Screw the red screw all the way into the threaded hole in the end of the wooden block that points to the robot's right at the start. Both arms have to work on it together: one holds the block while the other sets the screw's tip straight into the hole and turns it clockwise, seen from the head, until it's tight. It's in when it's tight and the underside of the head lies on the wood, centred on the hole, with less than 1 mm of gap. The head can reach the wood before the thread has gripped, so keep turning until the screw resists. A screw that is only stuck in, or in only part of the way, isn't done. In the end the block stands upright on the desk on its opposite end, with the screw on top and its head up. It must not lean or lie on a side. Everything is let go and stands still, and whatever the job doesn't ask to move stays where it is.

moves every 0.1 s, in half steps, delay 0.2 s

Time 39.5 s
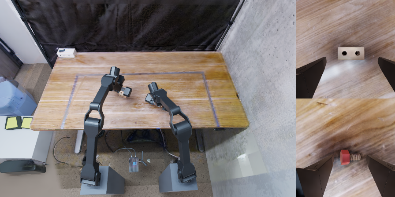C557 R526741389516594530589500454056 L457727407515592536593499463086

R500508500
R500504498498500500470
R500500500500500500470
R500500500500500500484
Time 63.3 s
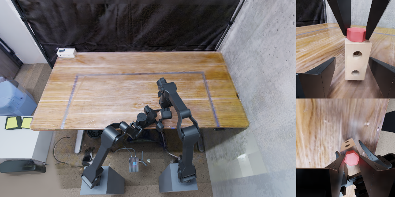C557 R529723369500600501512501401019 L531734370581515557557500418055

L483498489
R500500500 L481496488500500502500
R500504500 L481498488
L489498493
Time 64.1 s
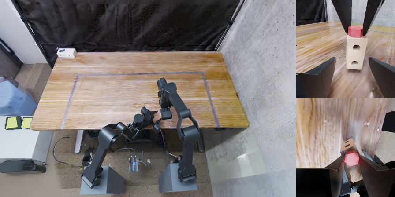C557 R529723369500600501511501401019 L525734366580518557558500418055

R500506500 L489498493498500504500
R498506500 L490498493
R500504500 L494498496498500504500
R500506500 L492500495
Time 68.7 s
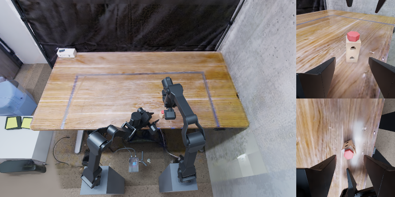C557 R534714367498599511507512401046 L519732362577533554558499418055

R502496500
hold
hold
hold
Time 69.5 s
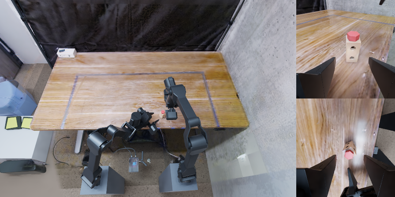C557 R535712367497599515505515401046 L519732362577533554558499418055

hold
hold
hold
hold
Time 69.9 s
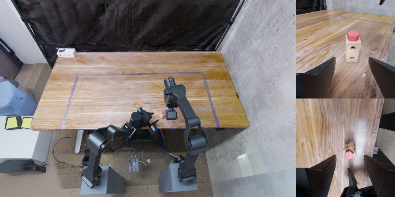C557 R535712367497599515505515401046 L519732362577533554558499418055

hold
hold
hold
hold
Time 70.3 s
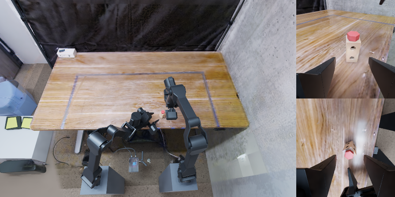C557 R535712367497599515505515401046 L519732362577533554558499418055

done
